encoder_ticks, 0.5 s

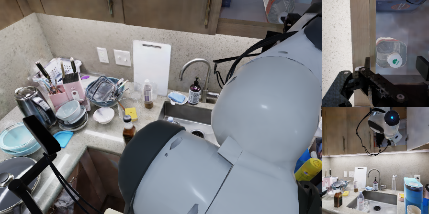R joints 6 -16 -24 -120 107 148 -27, 645 -165 682, 98 22 -2, 2 3 100, 74. Camera -107 -10 977, 67 23 -70, 33 -95 0
2113,1865,1772,688,3266,3728,1736,74

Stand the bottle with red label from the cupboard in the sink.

2111,1913,1761,749,3288,3729,1755,74
